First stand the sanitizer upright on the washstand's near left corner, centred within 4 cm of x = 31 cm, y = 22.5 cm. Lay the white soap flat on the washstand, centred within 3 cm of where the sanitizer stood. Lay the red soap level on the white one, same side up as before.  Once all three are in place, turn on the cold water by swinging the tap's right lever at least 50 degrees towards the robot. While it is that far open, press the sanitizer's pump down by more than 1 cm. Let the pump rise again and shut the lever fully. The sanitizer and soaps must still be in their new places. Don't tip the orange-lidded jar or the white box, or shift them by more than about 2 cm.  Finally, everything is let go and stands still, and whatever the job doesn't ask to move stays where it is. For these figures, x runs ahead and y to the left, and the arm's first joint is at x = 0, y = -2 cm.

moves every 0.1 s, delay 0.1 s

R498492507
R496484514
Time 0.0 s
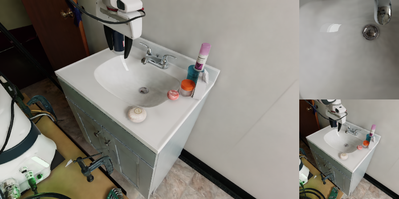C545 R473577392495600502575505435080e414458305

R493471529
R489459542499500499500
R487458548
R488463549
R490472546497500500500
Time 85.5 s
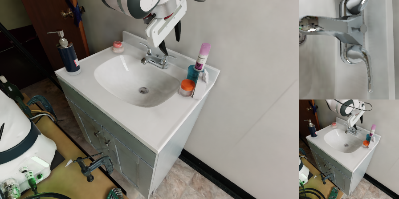C545 R529576407534589531558454567080e435462322

done
